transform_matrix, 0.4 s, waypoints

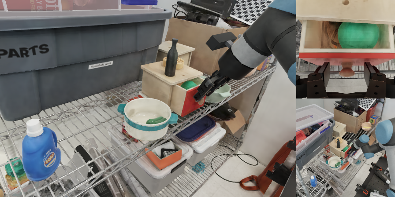R 609 -105 84, 47 0 -88, 2 -100 0, 45. Camera 357 366 356, 61 -60 -52, -66 -75 8
matrix: 0.881 0.017 0.473 0.609 0.017 -1.000 0.004 -0.105 0.473 0.005 -0.881 0.084; gripper: 0.045

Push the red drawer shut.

matrix: 0.880 0.016 0.475 0.656 0.017 -1.000 0.002 -0.104 0.475 0.006 -0.880 0.086
